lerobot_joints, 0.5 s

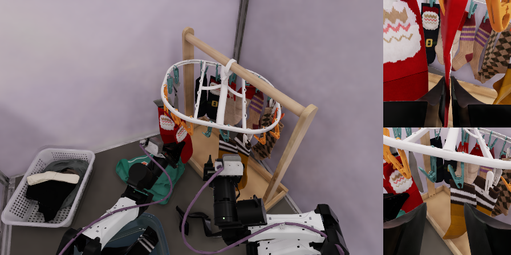R joints 63 55 44 79 78 -67, 235 -245 414, 91 -38 16, -38 -92 -1, 50. L joints -47 120 89 49 12 -12, 405 -179 317, 49 -81 31, -87 -48 14, 5. Camera -121 -16 1013, 62 -24 -74, -38 -93 -1
{"right_j1.pos": 63.4, "right_j2.pos": 54.9, "right_j3.pos": 44.5, "right_j4.pos": 78.5, "right_j5.pos": 78.4, "right_j6.pos": -67.4, "right_grip.pos": 58, "left_j1.pos": -47.2, "left_j2.pos": 119.7, "left_j3.pos": 88.8, "left_j4.pos": 49.4, "left_j5.pos": 11.5, "left_j6.pos": -11.8, "left_grip.pos": 6}

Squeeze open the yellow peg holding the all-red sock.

{"right_j1.pos": 63.4, "right_j2.pos": 55.0, "right_j3.pos": 44.6, "right_j4.pos": 78.5, "right_j5.pos": 77.9, "right_j6.pos": -67.5, "right_grip.pos": 58, "left_j1.pos": -51.0, "left_j2.pos": 123.9, "left_j3.pos": 86.8, "left_j4.pos": 55.2, "left_j5.pos": 11.3, "left_j6.pos": -15.2, "left_grip.pos": 0}
